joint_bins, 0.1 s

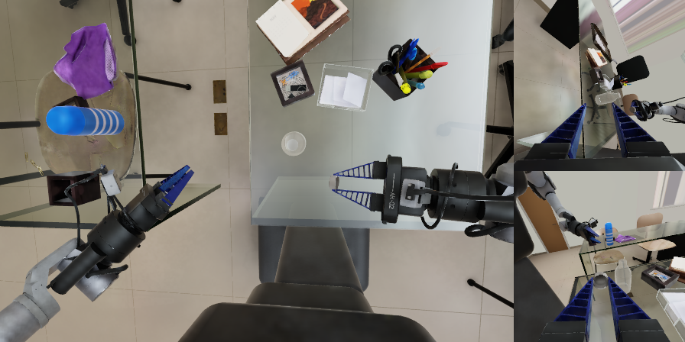R joints -50 -72 102 -106 -25 -46 -71, 204 -57 156, 7 99 -10, 99 -9 -14, 28. L joints 30 85 -34 -112 34 -43 22, 227 254 145, 69 -66 -31, -11 -51 85, 51. Camera 306 -1 757, -13 17 -98, -3 -99 -16

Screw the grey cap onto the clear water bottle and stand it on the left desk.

124 146 126 146 131 108 140 0 107 127 114 126 112 126 96 124
